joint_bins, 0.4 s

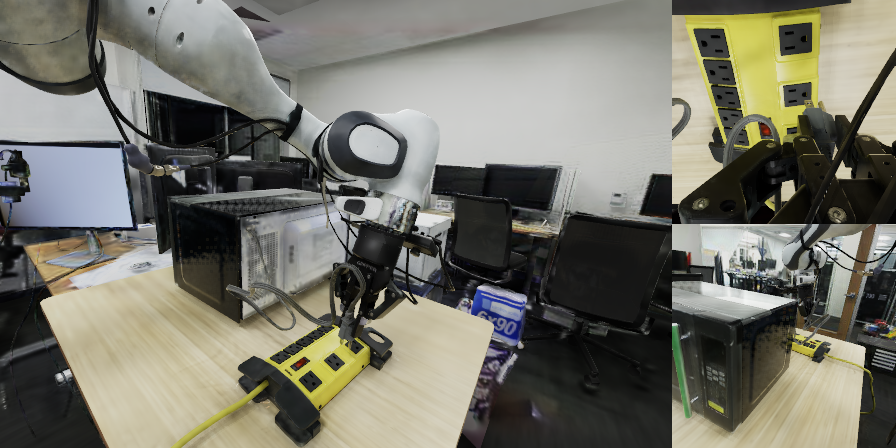R joints -6 51 -34 -77 23 102 147, 564 -330 115, -27 10 -96, -14 -99 -7, 24. Camera 224 -530 380, 79 57 -24, 59 -80 5

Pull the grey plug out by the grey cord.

123 141 130 153 129 119 136 1
